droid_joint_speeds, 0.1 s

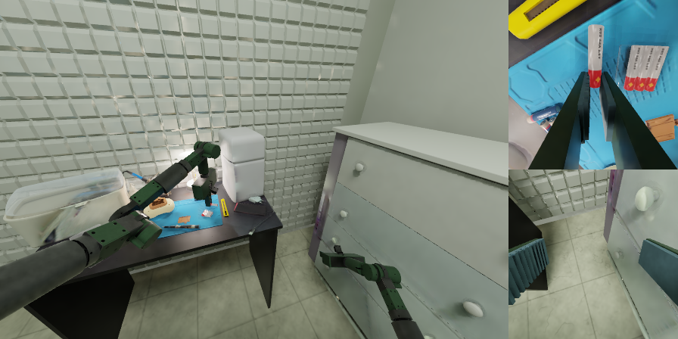R joints 108 -79 -87 -82 16 54 -5, 678 -389 -225, 73 3 -69, 0 -100 -4, 86. L joints -157 -98 126 -45 -31 105 68, 766 218 32, 2 0 -100, -99 17 -2, 9. Torso joints 505. Base. Camera 131 5 539, 89 -1 -46, -1 -100 0

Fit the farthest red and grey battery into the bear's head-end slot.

[0.00, 0.00, 0.00, 0.00, 0.00, 0.00, 0.00, 0.00, 0.09, 0.07, 0.01, -0.38, 0.06, 0.11, -0.17, 1.00, 0.000, 0.000, 0.000, 0.00]
